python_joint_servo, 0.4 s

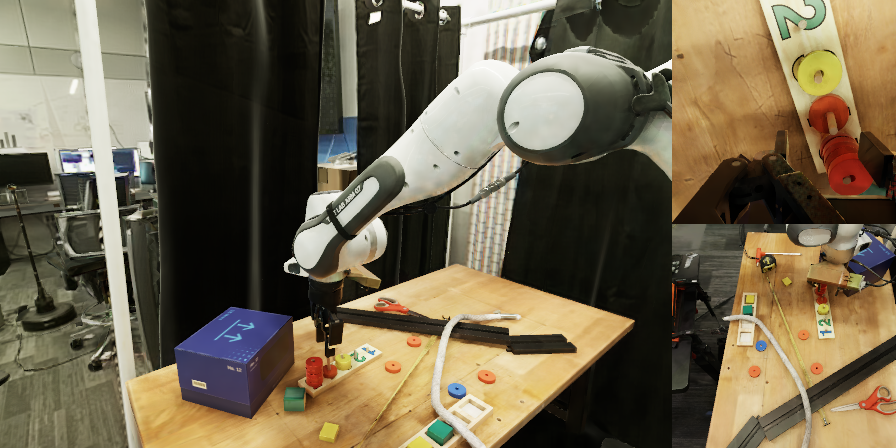R joints -1 39 0 -96 2 136 -70, 690 -9 76, 3 1 -100, -93 38 -2, 52. Camera 143 480 537, 70 -67 -24, -70 -71 -2
arm.servo_j([-0.016, 0.680, -0.004, -1.672, 0.034, 2.379, -1.225])
arm.gripper.move(0.052)

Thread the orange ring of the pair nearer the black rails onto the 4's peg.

arm.servo_j([-0.081, 0.536, -0.089, -1.943, 0.103, 2.483, -1.060])
